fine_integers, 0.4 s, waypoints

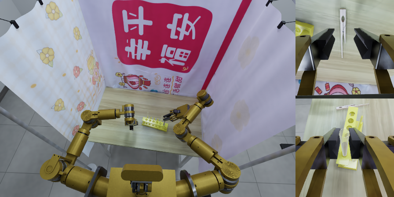R 469 -159 211, 3 67 -74, 100 -6 -1, 14. L 452 116 104, 33 5 -94, -14 99 0, 33. Camera -109 -7 1358, 55 0 -83, 3 -100 2
46911,-15889,21066,-18499,-17350,-7104,1441,45183,11606,10433,-1939,27917,378,3334

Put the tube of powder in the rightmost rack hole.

46895,-15998,19429,-18574,-17330,-7201,0,45180,11623,10384,-1917,27948,284,3518
